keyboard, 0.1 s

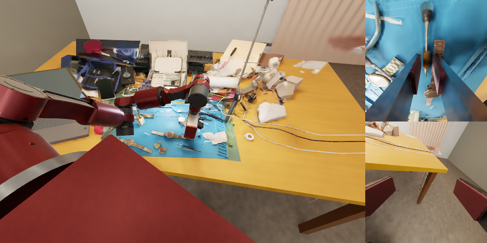R 576 567 3, 57 33 75, 82 -29 -50, 92. L 30 637 486, -12 99 2, -14 0 -99, 17. Base. Head 37 49. Camera 656, 0 75 66, 100 0 0

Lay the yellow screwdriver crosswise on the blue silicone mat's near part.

L> z7
